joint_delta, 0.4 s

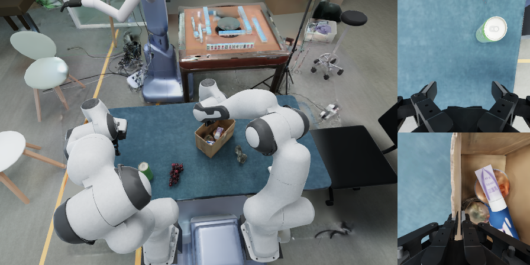R joints -2 24 26 -112 -13 133 32, 569 -22 144, 0 1 -100, -72 -69 0, 5. L joints 13 -20 14 -146 6 126 65, 374 440 249, 0 0 -100, -100 -4 0, 85. Camera -181 38 1169, 56 -1 -83, -5 -100 -2

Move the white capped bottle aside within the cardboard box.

R494493499491502503489535 L500500500500500500500501
